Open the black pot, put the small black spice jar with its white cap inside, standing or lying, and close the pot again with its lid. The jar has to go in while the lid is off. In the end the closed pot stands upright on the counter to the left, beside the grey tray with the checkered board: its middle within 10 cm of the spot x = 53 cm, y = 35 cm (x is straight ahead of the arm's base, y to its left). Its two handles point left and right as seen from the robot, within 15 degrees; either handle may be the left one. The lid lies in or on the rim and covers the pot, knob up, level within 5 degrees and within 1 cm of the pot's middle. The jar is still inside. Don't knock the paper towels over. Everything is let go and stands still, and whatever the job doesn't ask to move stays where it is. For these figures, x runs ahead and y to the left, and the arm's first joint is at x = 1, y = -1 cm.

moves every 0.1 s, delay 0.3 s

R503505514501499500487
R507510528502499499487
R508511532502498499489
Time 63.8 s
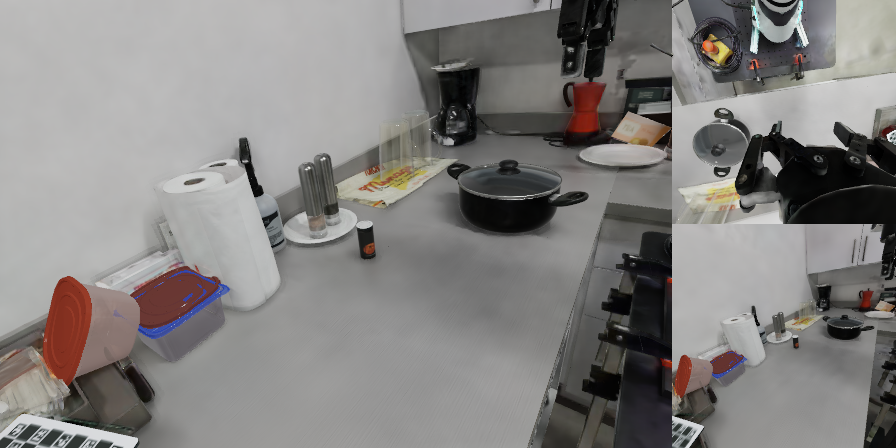C526 R580523381494599486426486434088e671443308

R511514539
R512514544501497498500
R513514549502497498500
R510509540502497498500
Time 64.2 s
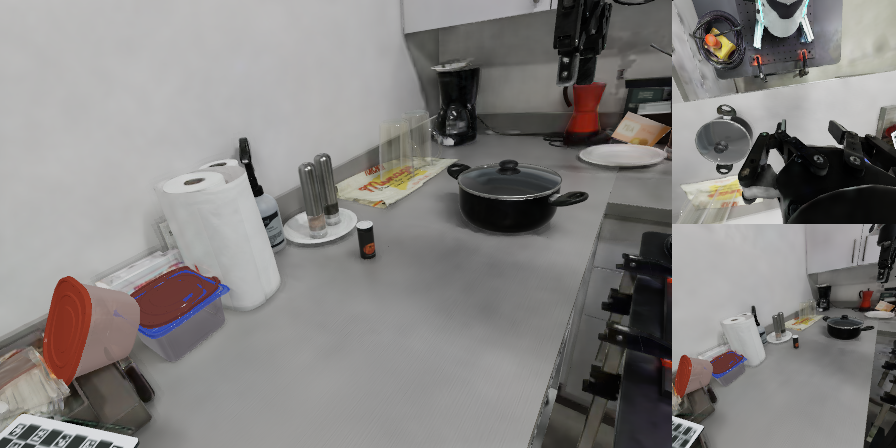C526 R581525386493599488426487434075e669442310

R510509541502497498500
R510510544502497498500
R512511549502497498500
R511509541502498498500
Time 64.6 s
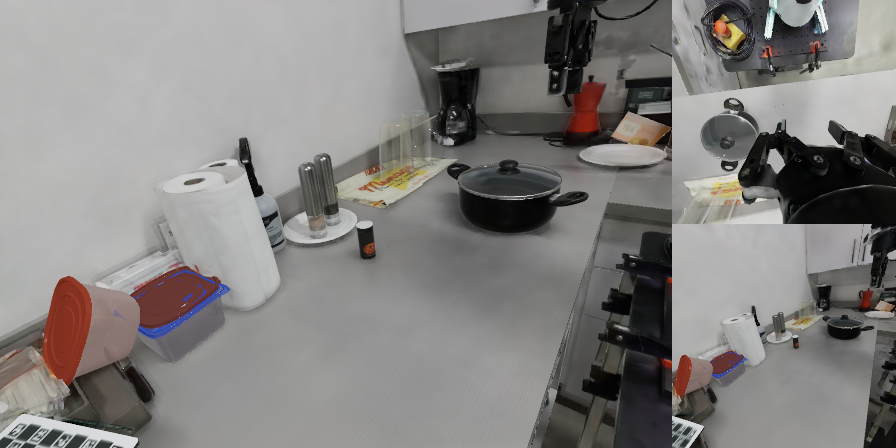C526 R584530397494599489428488432075e664439315

R511510542502497498500
R511511545502497498500
R513512549502497498500
R511509541502497497500
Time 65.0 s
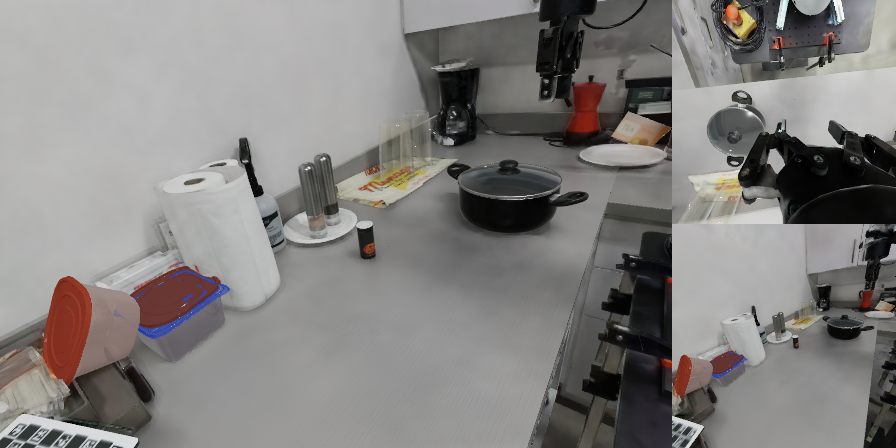C526 R587534408495599491429490431075e659436321

R512510543502497497500
R511511545502497497500
R513512550502497497500
R512510542502497498500
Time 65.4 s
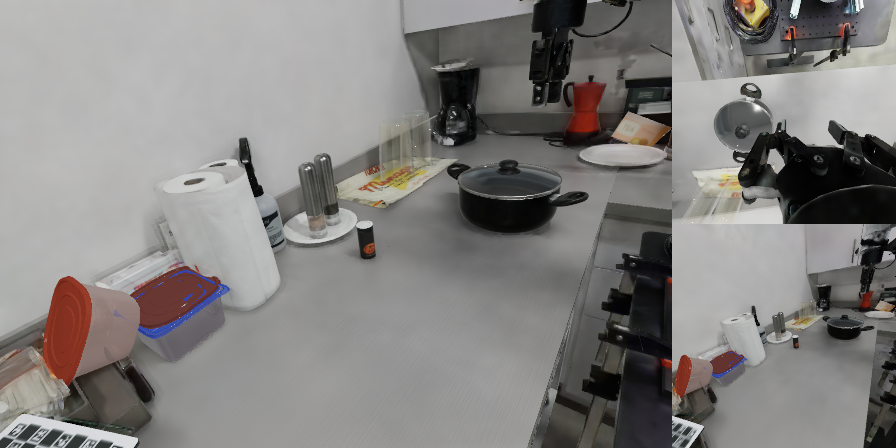C526 R590538419495600493430492429075e654434327

R512511544502497497500
R511512545502497498500
R512514549502497498500
R510511541502497498500
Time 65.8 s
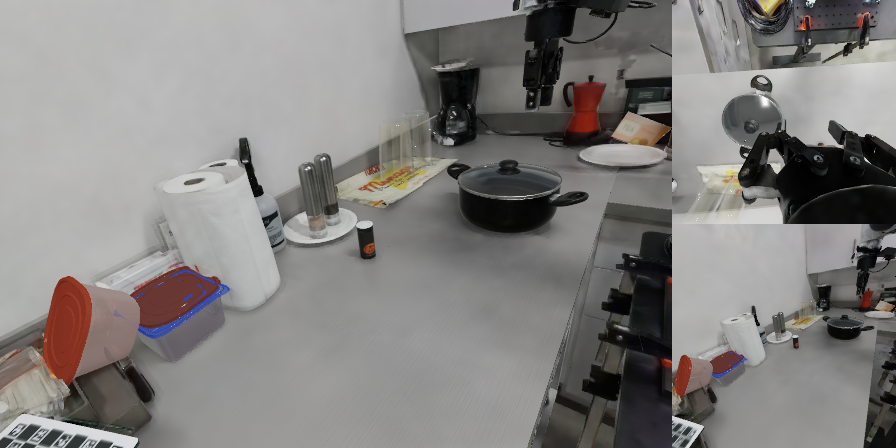C526 R592541430496600495431494428075e648433335

R510513542501497498500
R508514543501497499500
R509516548502497499500
R507513540
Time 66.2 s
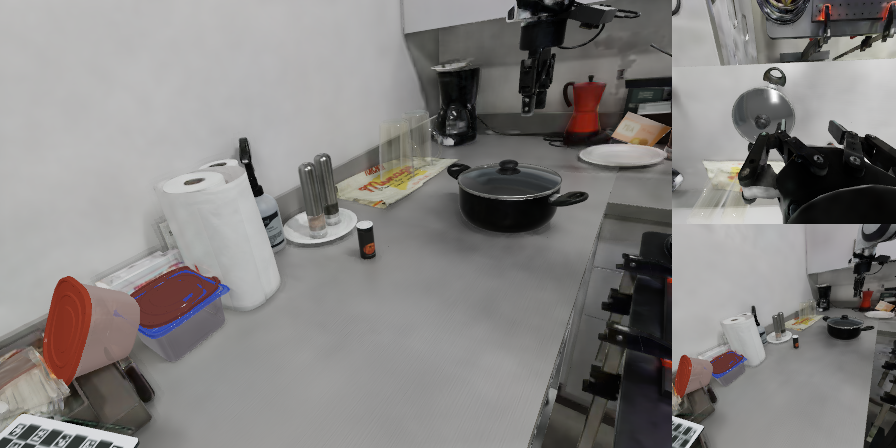C526 R596545441499600498433497426075e642433342

R508515541
R507516543501498500500
R508517545
R508515540
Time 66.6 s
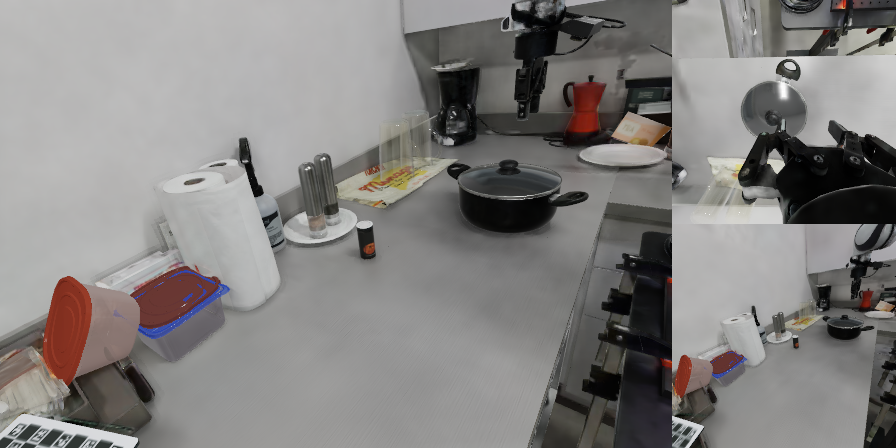C526 R598550451500600500435500424075e635434350

R507515536
R505513531
R503511528
R503510525
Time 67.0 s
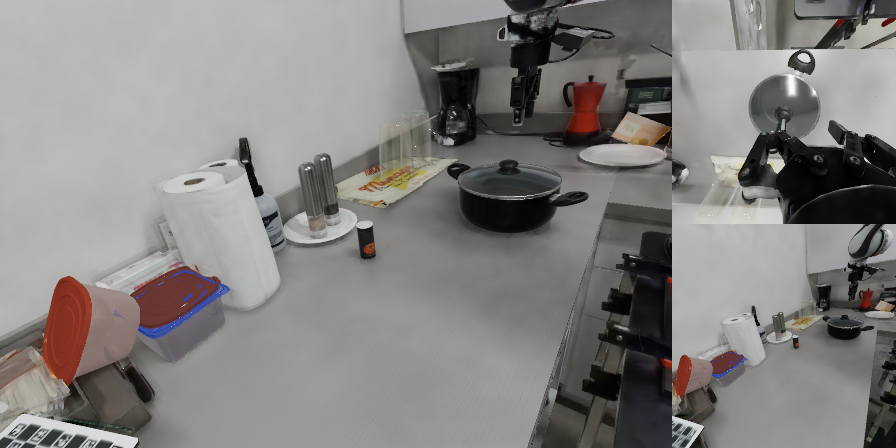C526 R601554461500600501436501424075e629437357

R502508521
R502506519
R502505517
R502504516
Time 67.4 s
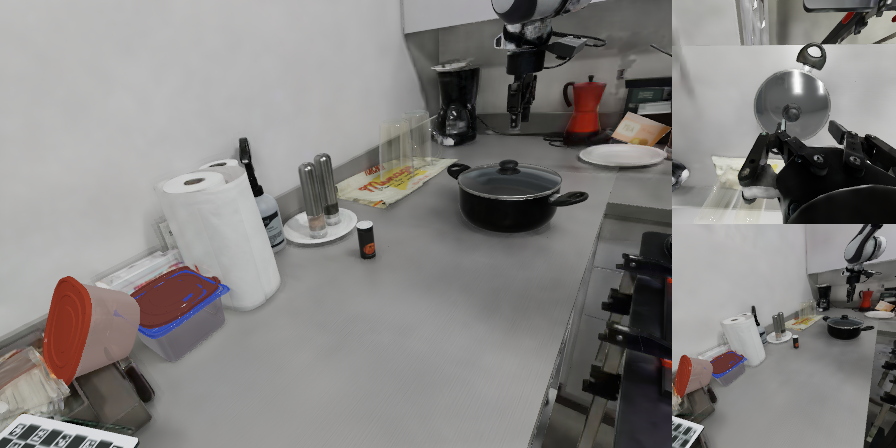C526 R602558467501600501436501423075e625440363

R502504515
R501504514
R500503512
R499501509
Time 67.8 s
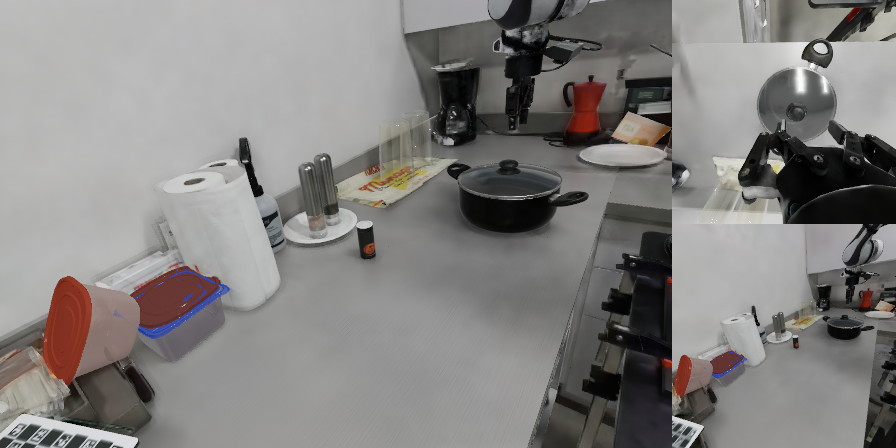C526 R603560471501600501436501423075e623441366

R499500508
R499499506
R499499506
R499499506
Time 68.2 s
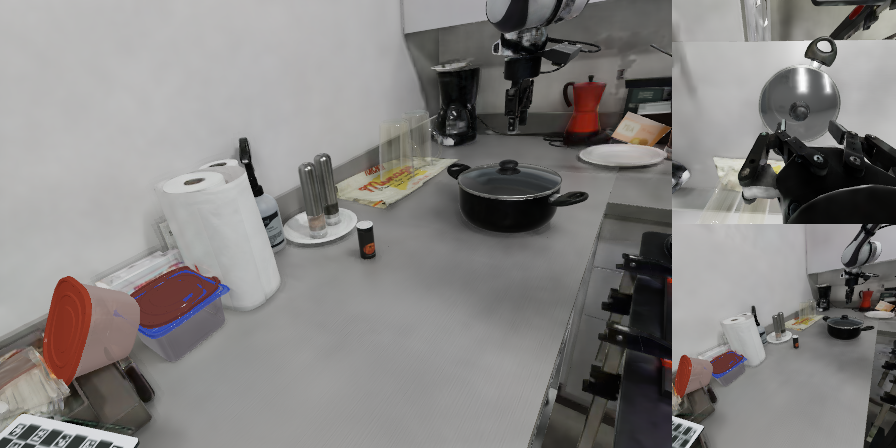C526 R603561472501600501436501423075e622442367

R500499505
R499500503
hold
hold
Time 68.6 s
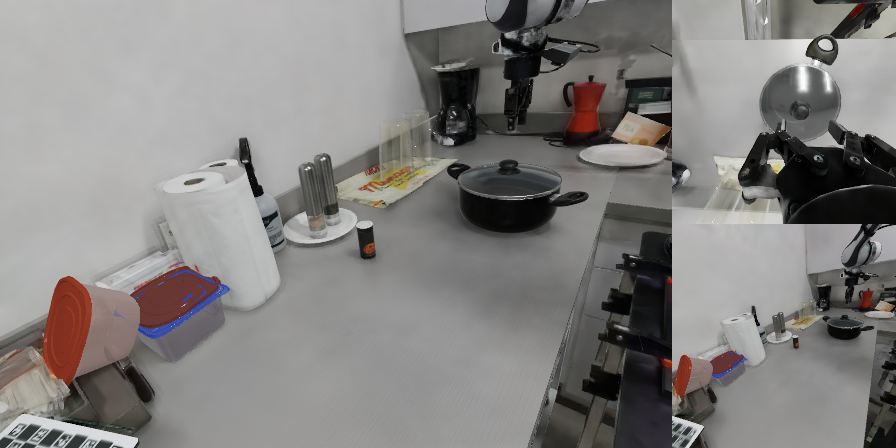C526 R603561473500600501436501423075e622443368

R499500498
hold
R501499498
R501499498
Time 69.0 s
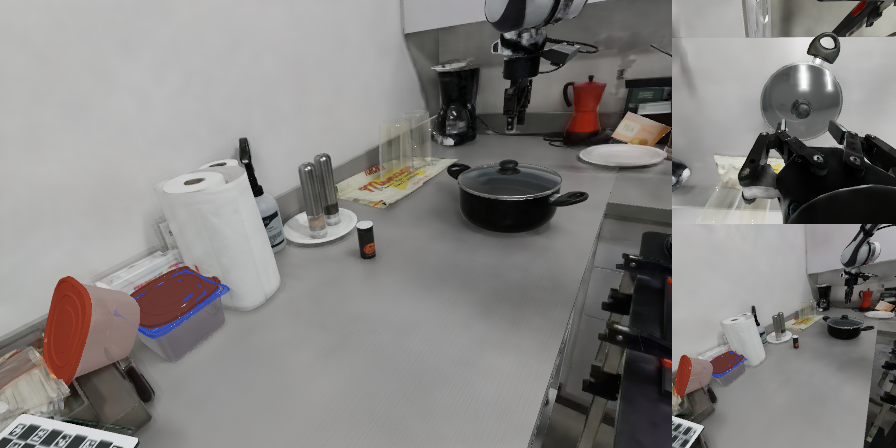C526 R603561474500600501436501423075e622443369

R501499498
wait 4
R498512500
R495525501
R494539501
R495547503
R496547505
R498537505
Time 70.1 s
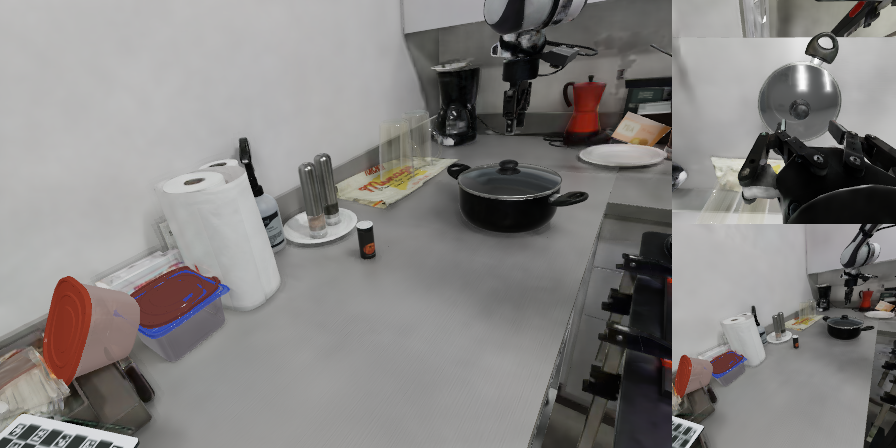C526 R602563473499600499436499423075e621444370

R500530504
R501523505
R501520505
R501518504
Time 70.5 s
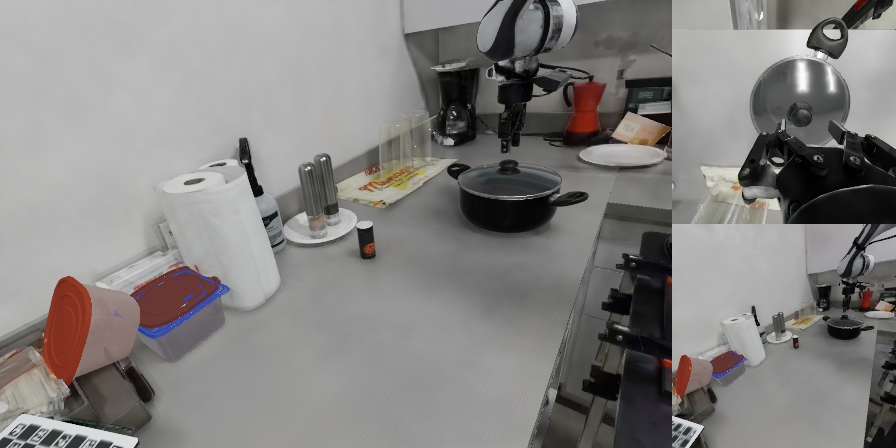C526 R601575473500600498436499423075e617448375

R501516504
R500515504
R500514504
R501514504
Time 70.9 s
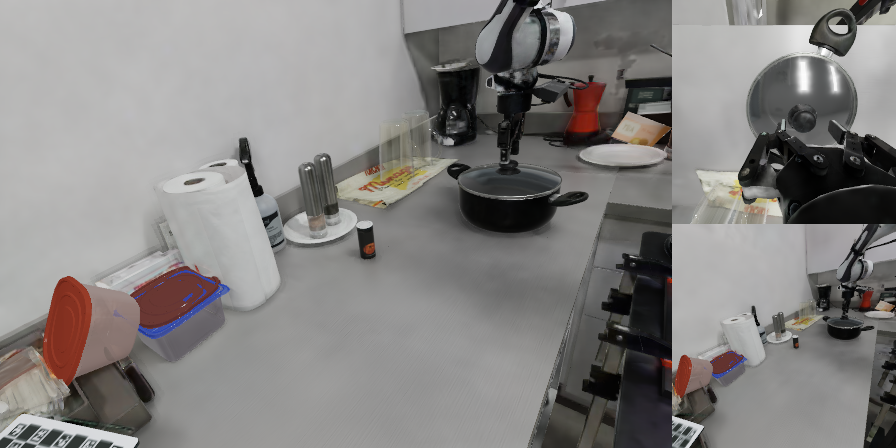C526 R601580474500600498436499423075e616450377

R501513504
R501510504
R501508504
R501505504
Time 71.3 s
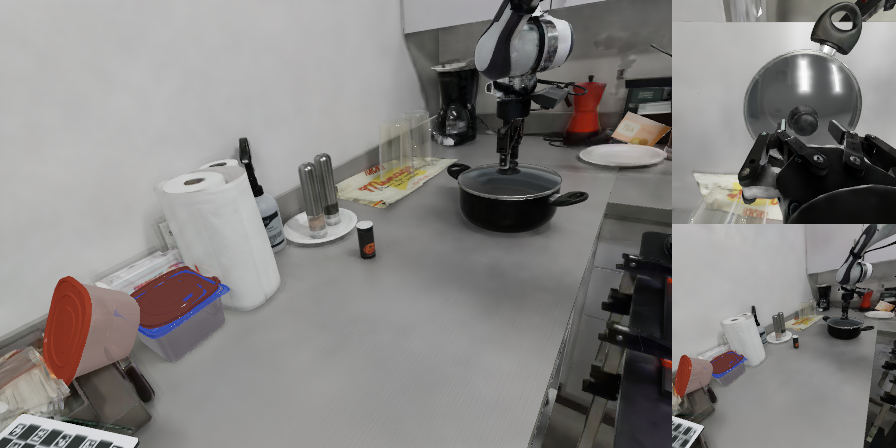C526 R600583473500600498436499423075e615451378

R501504504
R501504504
R501504504
R501504503
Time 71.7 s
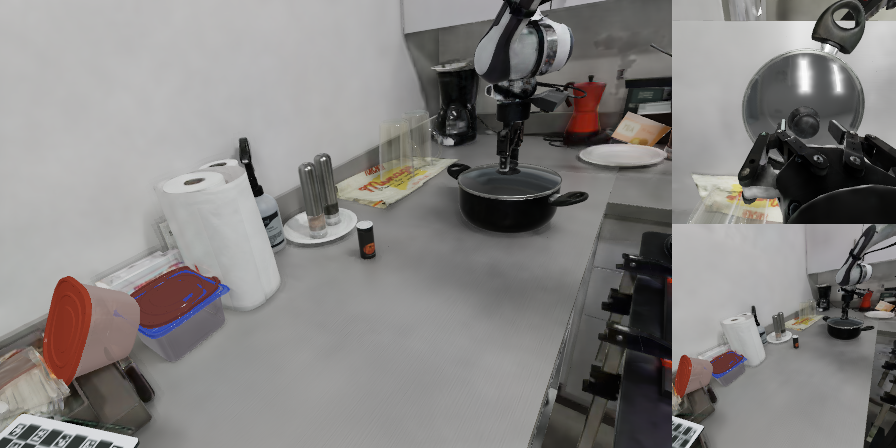C526 R601585473500600498436499423075e614452379

R501503501
R501502499
hold
hold
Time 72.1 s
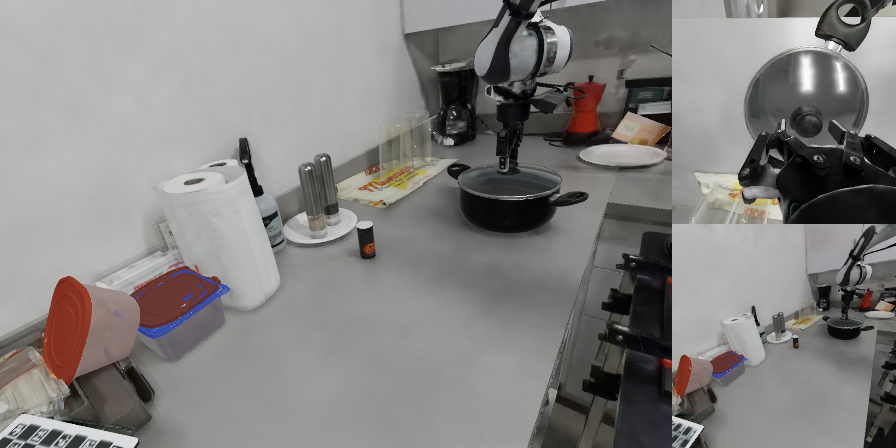C526 R601585475500600500436500423075e614452379

hold
R500499499
R499498499
R499498499
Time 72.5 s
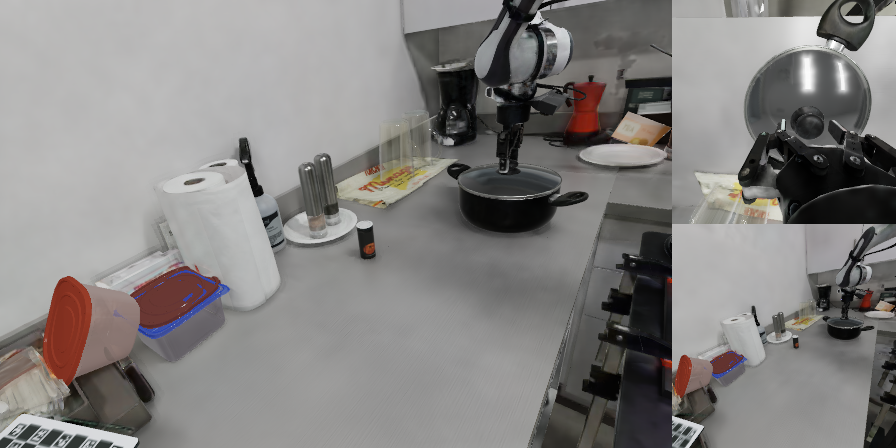C526 R601586475500600501436500423075e614452380

R499498499
R500498499
R500498499
R500498499
R500498499
R500498499
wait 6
R500500500500500500460
R500500500500500500460
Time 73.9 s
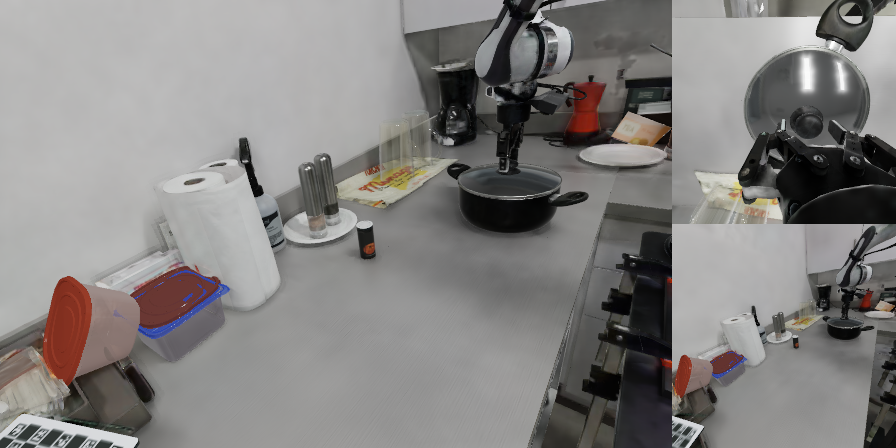C526 R601586475500600501436500423075e614452379

R500500500500500500460
R500500500500500500460
R500500500500500500460
R500501500500500500460
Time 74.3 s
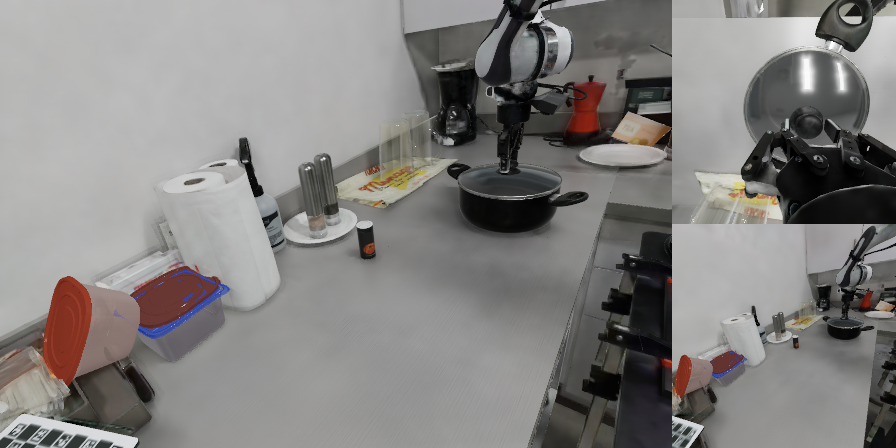C526 R601586474500600501436500423059e614452379

R500501500500500500460
R500501500500500500460
hold
hold
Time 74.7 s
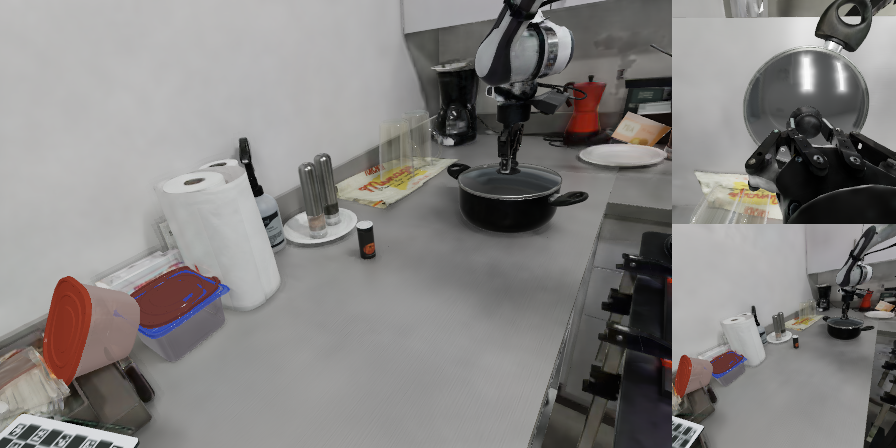C526 R601585474500600501436500423047e614452379

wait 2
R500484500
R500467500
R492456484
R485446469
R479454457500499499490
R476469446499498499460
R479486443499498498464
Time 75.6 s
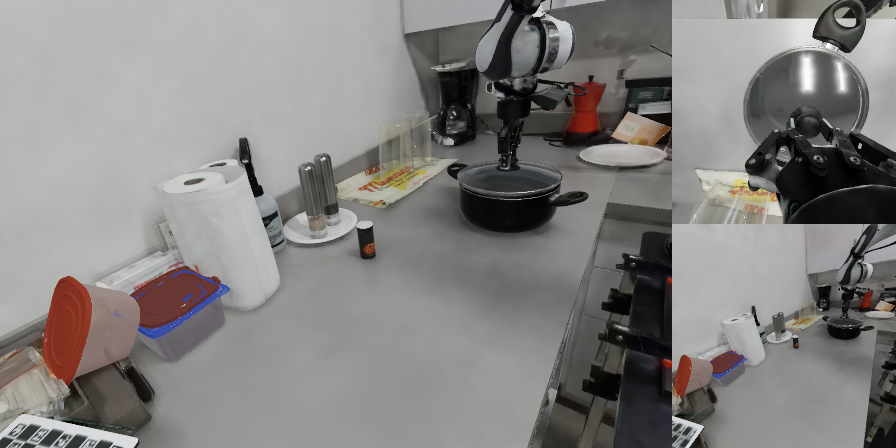C526 R600581474499600501436500423046e616450377

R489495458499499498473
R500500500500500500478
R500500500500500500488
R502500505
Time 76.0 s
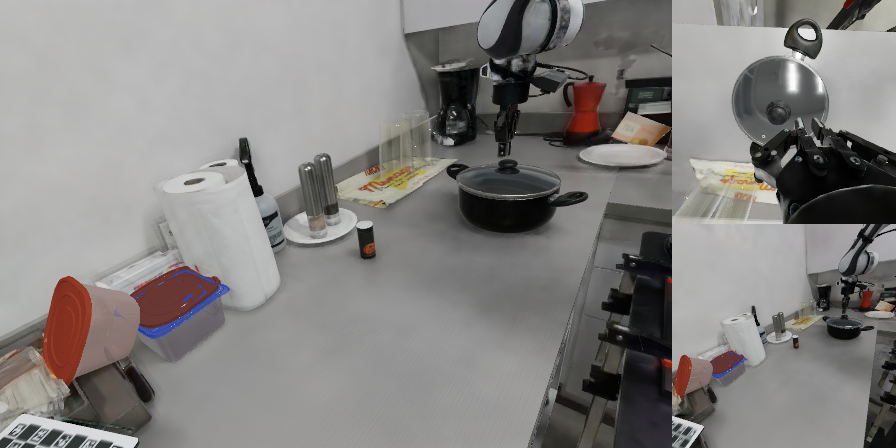C526 R591572461498600500439499421017e620442366

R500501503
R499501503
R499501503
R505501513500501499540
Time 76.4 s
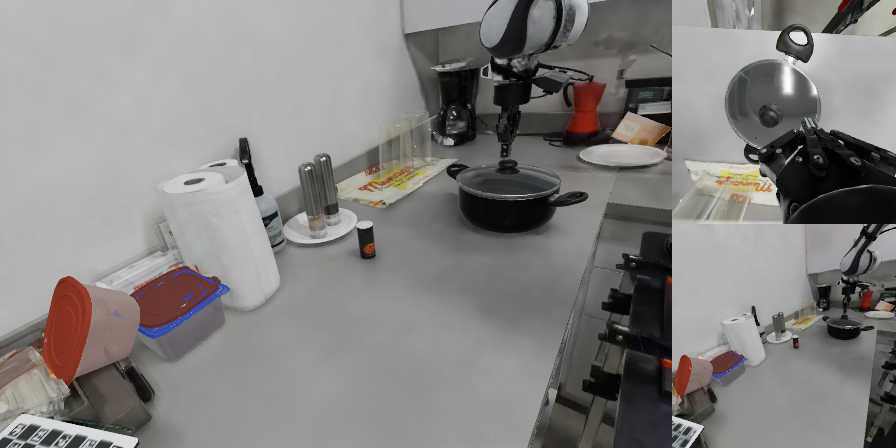C526 R591572458497600500439498421000e621441364

R511502523500501498540
R517502534501502498540
R521504541500502498540
R522508542500503497540
R521513542499503497540
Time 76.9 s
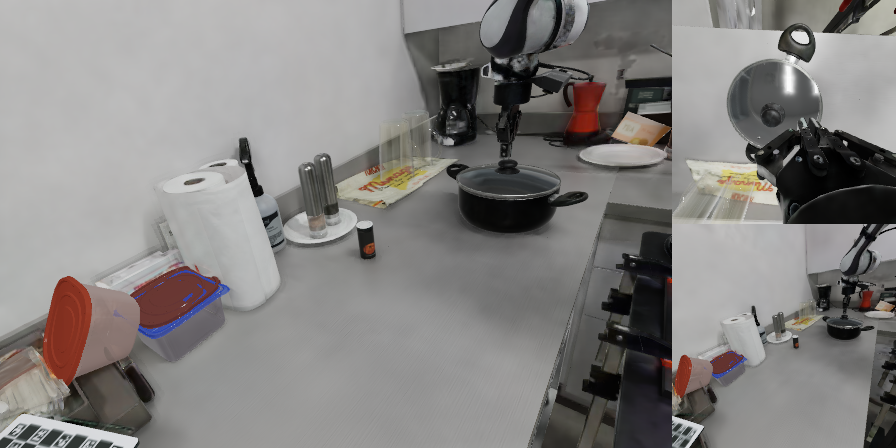C526 R592572460498600500439499421015e621442365

R515521532499502497540
R509527524498501498533
R505528516498500499525
R501521513499500499516
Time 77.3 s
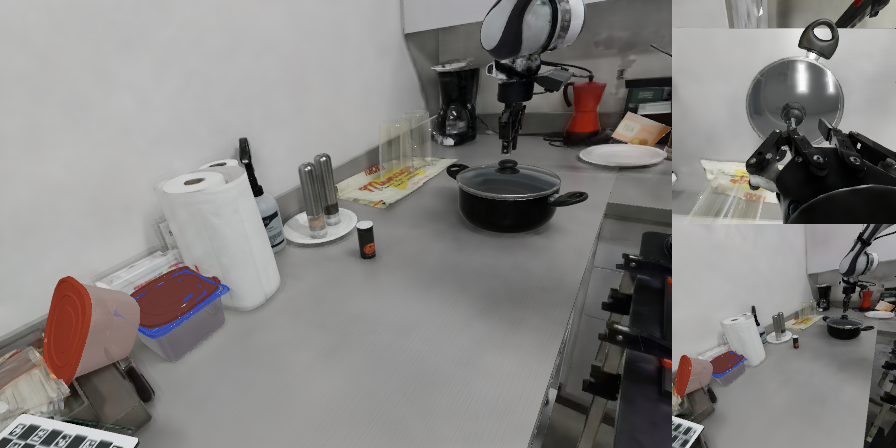C526 R598573470499600502437501423049e619445370

R500517511500500499508
R499514510
R498513509
R499513509
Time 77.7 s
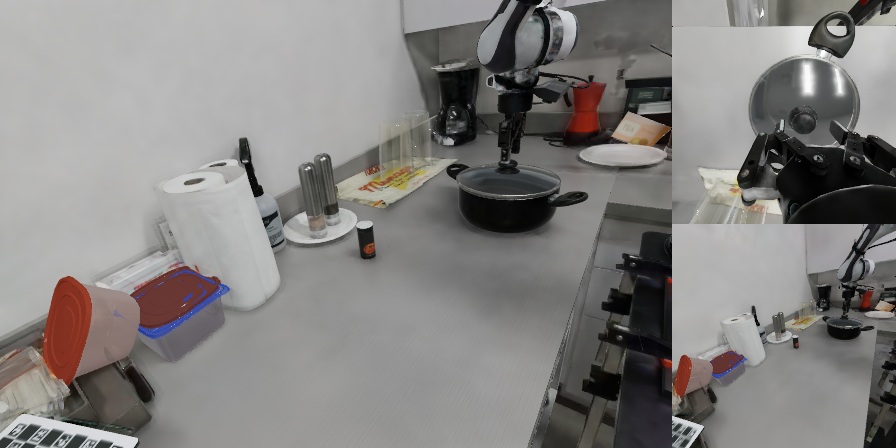C526 R601580472501600500436500423078e616449376

R499513509
R499513509
R499513509
R499511509
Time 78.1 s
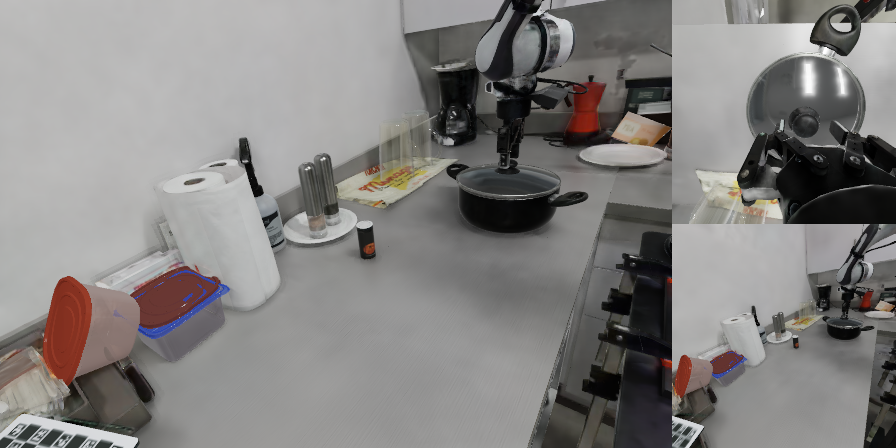C526 R600583473501600500436501423078e615450377

R500508509
R500505509
R499503509
R499503509
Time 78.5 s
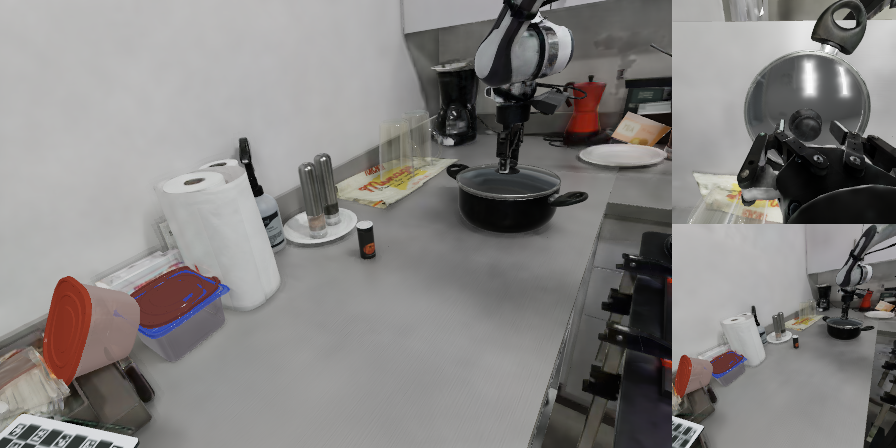C526 R600586473501600500436501423078e614451378

R499503509
R500503507
R500503505
R500502503
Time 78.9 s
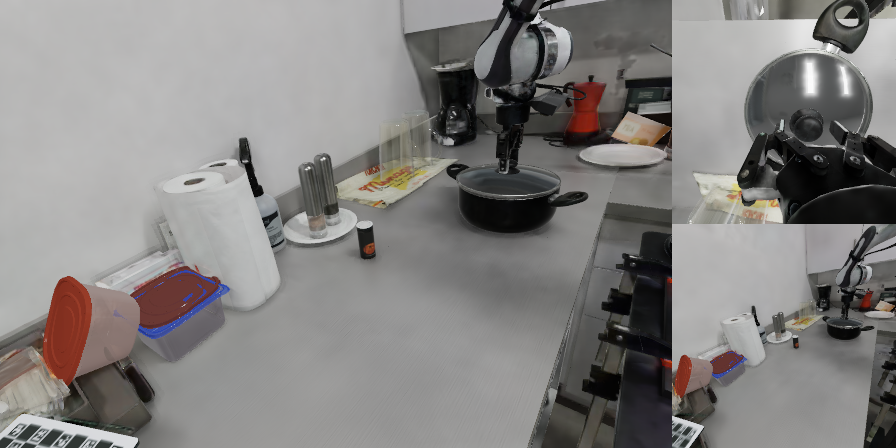C526 R600586473501600500436501423078e614452379

hold
hold
hold
hold
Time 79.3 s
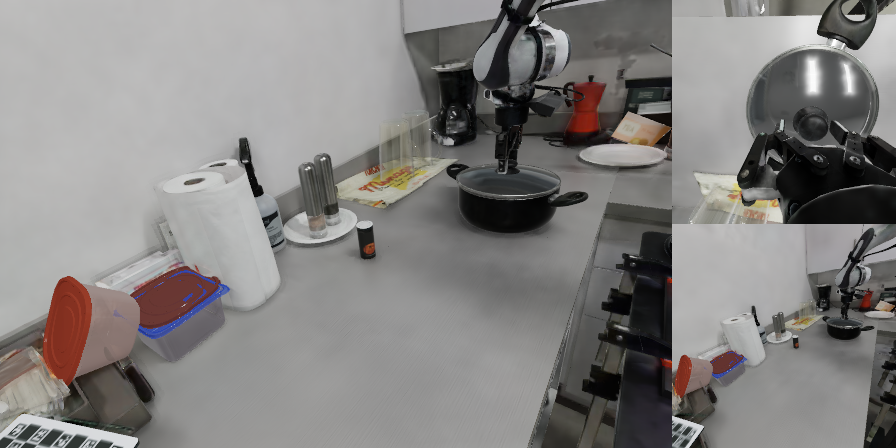C526 R600587475501600501436501423078e614453380

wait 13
R499498496500500501460
R498497493500500501460
R497496491500500502460
R499496492500500501460
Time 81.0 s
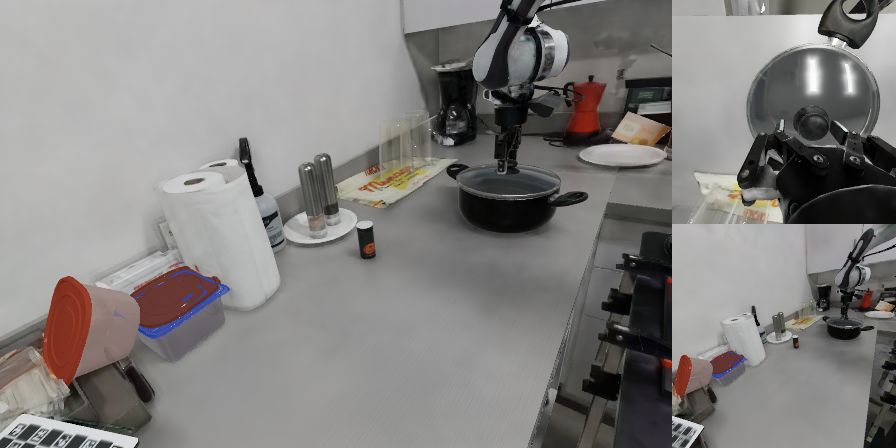C526 R600587475501600501436501423077e614453380

R501498495500500501460
R501498495500500500460
R501498495500500500460
R501498495
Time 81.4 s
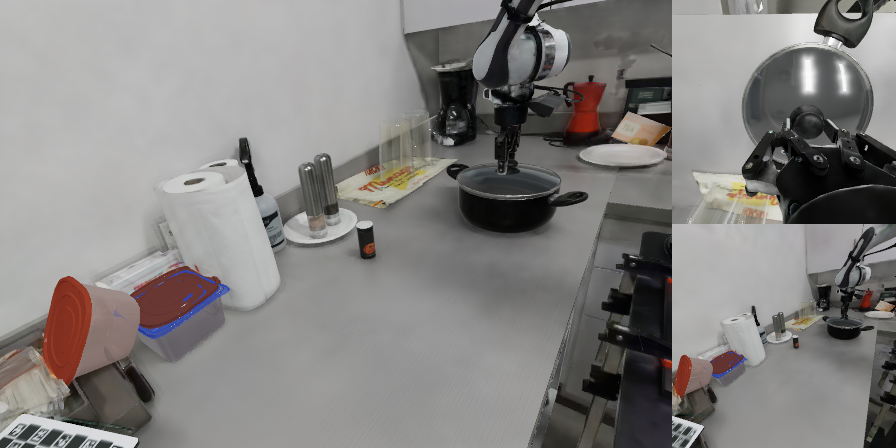C526 R599587474500600501436500423060e614453380

R501498495
R501498495
R501498495
R501498496
R500498497
R499497499
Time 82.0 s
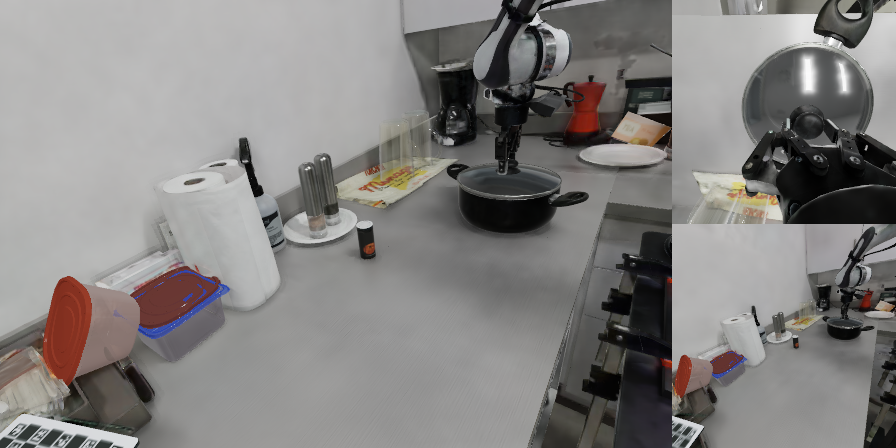C526 R599587474500600501436500423060e614452379

R499497500
R499497501
R499497501
R499497502
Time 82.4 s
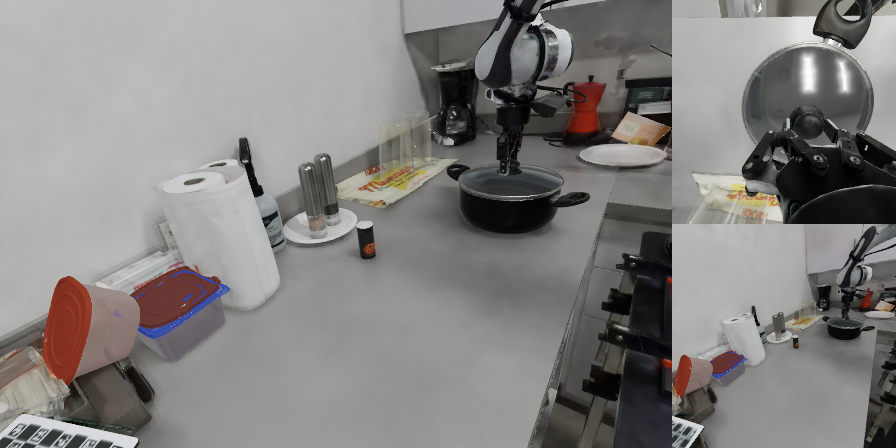C526 R600587473500600500436500423060e614452379

R499497502500499500514
R499497502500499500509
R501495501500500500509
R503495500
R504500499
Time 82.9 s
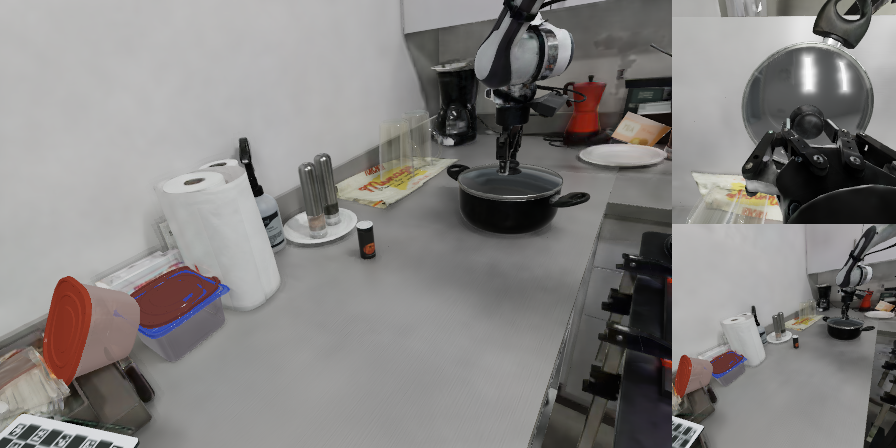C526 R599586473499600501436500423062e614451379

R505505497
R505508497
R505510497
R505510498
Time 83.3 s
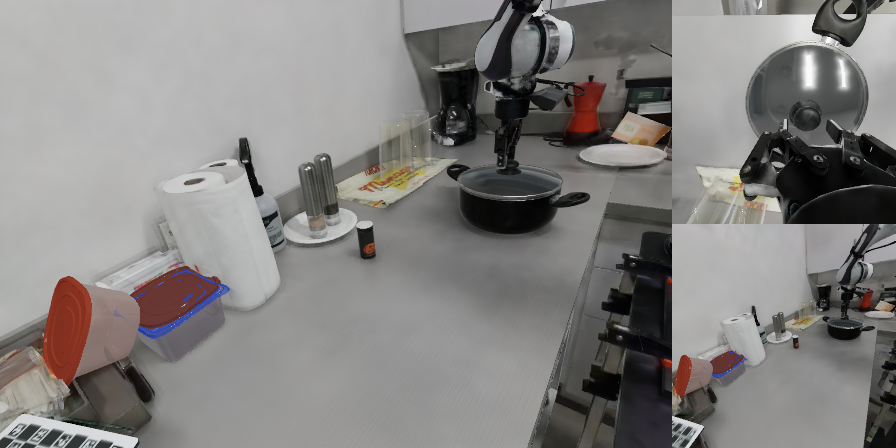C526 R598582474498600502436500423068e615450377

R505510498
R504509499
R503508501
R502507502
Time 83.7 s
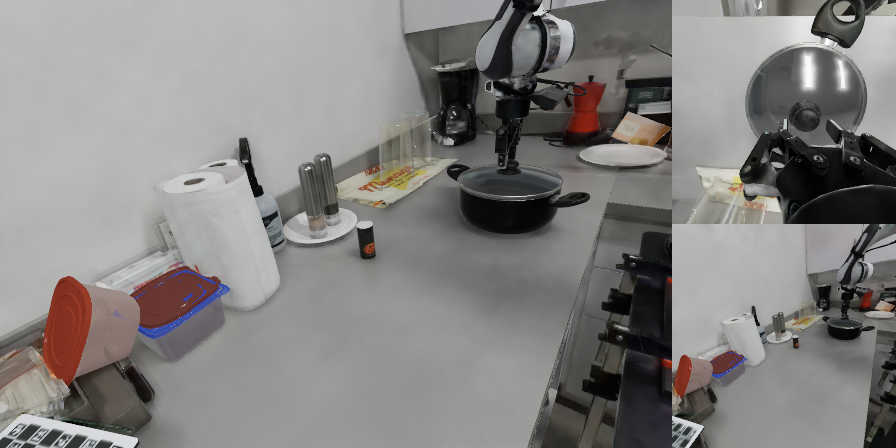C526 R599582473498600502436500423068e616450377

R501505503
R500504504
R499501505
R498500505
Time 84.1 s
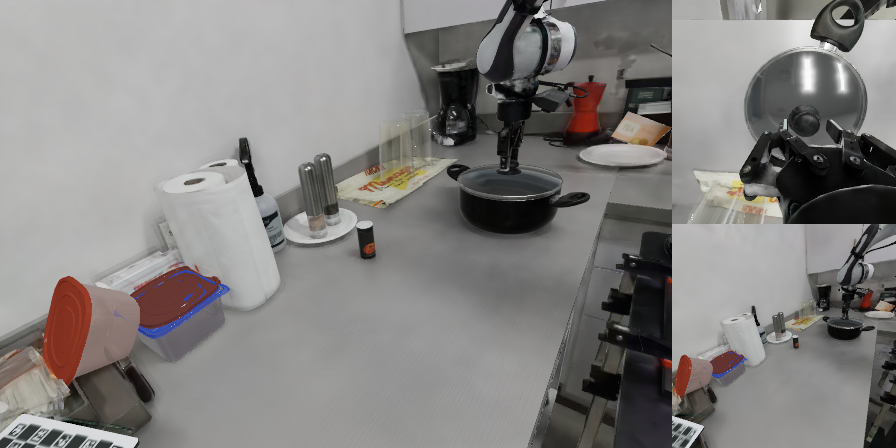C526 R600584472499600500436500423068e615450377

R499499505
R499499503
hold
hold
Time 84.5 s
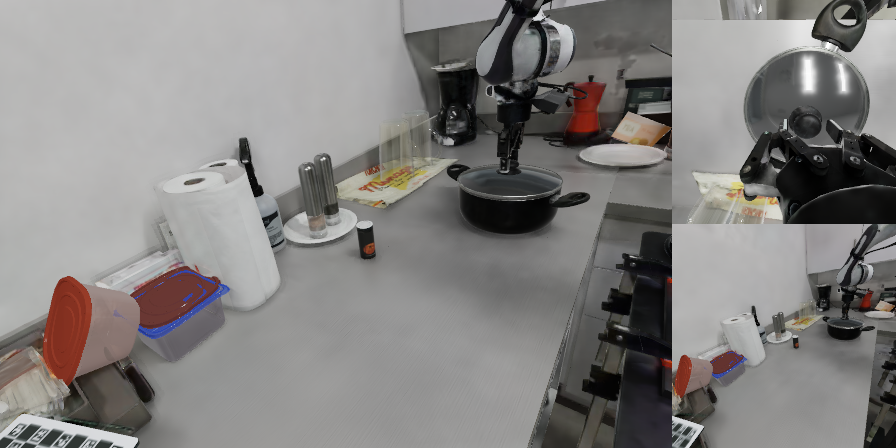C526 R600585472499600500436500423068e615451378

hold
R500500500500500500460
R500500500500500500460
R500500500500500500460
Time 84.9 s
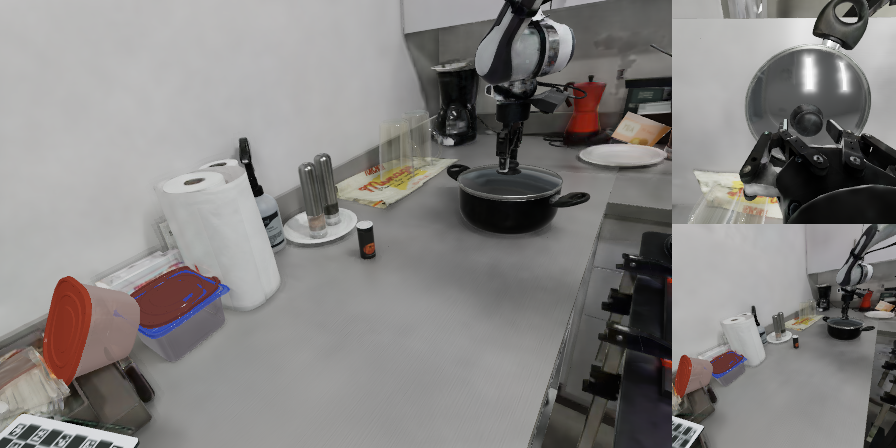C526 R600585473499600501436500423068e615451378

R500500500500500500460
R500500500500500500460
R500500500500500500460
R500500500500500500460
